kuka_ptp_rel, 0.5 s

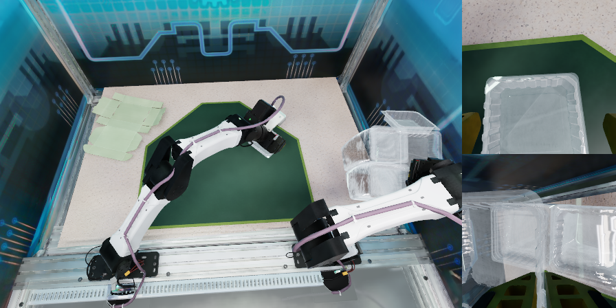R joints -79 54 67 -71 -38 34, 139 -480 271, 68 -30 -66, -68 5 -73, 5. L joints -49 141 121 -28 1 1, 410 -179 73, 42 -51 -75, -78 -63 -1, 92. Camera -136 -6 824, 53 -3 -85, -6 -100 0

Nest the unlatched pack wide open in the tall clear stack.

R: PTP_REL {A1 4.36, A2 3.52, A3 -2.26, A4 -0.71, A5 3.63, A6 0.98}
R: GRIP(0.0)
L: PTP_REL {A1 0.07, A2 0.11, A3 -0.08, A4 0.18, A5 0.04, A6 0.05}
L: GRIP(93.0)
